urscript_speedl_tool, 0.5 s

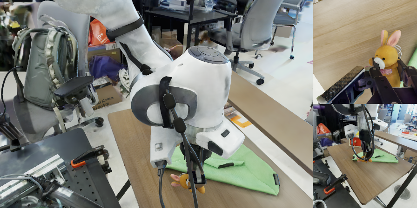R 90 495 355, 1 100 1, -1 -1 100, 31. Camera 579, 0 59 81, 100 0 0

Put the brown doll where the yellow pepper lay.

speedl(in_tool([0.001, 0.000, 0.000, 0.00, 0.00, 0.00]), a=5)
rq_move(255)
